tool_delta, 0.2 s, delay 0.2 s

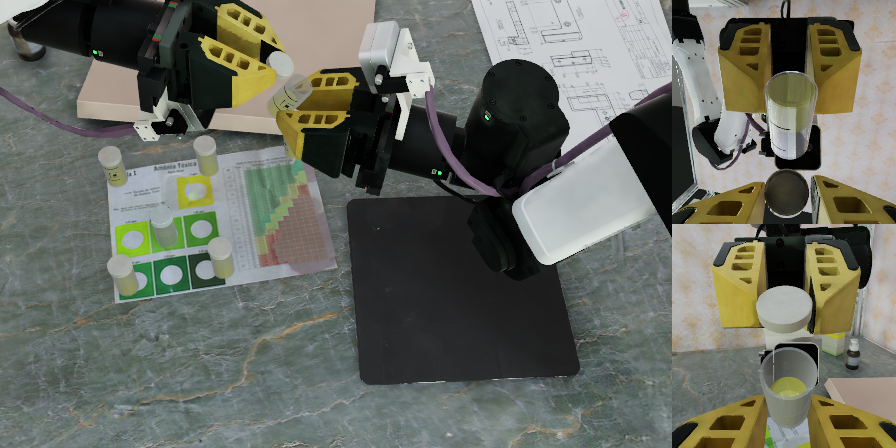R -31 537 468, -97 -10 22, 22 2 98, 19. L -50 489 472, 97 12 -22, 22 2 98, 21. Camera 711, 1 83 55, 100 -1 0

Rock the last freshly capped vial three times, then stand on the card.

R501500500500500500481 L497500499500499500479
